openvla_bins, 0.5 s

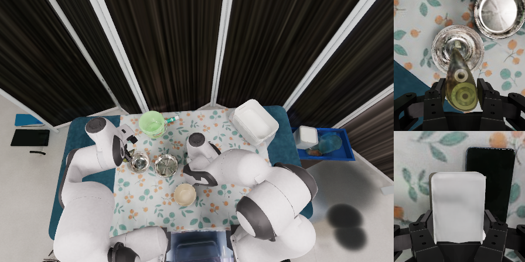R 0 168 1149, 0 41 91, 19 90 -40, 56. L -335 117 991, 1 42 91, 71 64 -30, 37. Camera 1187, 0 -41 -91

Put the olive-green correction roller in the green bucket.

131 137 127 127 129 130 50 141 90 144 122 124 130 0
